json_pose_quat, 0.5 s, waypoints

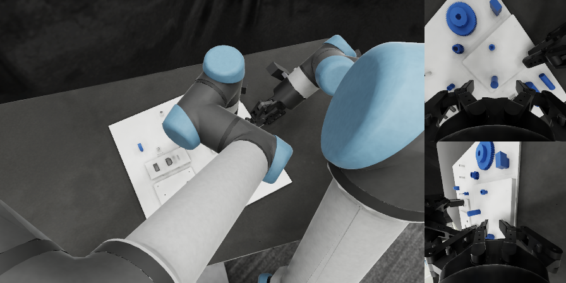R 509 -231 44, -14 73 -67, 13 -66 -74, 26. L 500 -133 59, 0 0 -100, -50 -86 0, 85. Camera 161 -8 774, 41 -13 -90, -28 -96 0
{"right": {"position": [0.509, -0.231, 0.044], "rotation": [0.406, -0.909, -0.087, 0.037], "gripper": 0.026}, "left": {"position": [0.500, -0.133, 0.059], "rotation": [0.000, 0.965, -0.261, 0.002], "gripper": 0.085}}

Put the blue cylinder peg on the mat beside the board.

{"right": {"rotation": [0.406, -0.909, -0.087, 0.036]}, "left": {"position": [0.500, -0.132, 0.059], "rotation": [0.000, 0.965, -0.264, 0.001], "gripper": 0.026}}
